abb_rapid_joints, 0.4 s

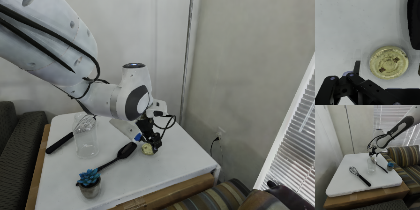R joints -16 69 18 -69 -30 145 26, 781 -43 29, 18 -4 -98, 24 97 0, 88. Camera 329 -352 486, 77 46 -44, 54 -84 5
MoveAbsJ [-15.7,69.1,17.6,-69.0,-29.9,144.6,26.0], vmax, fine, tool0;
g_MoveTo 87.8;

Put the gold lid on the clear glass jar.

MoveAbsJ [-14.7,74.0,17.7,-62.5,-30.1,143.9,24.6], vmax, fine, tool0;
g_MoveTo 83.3;
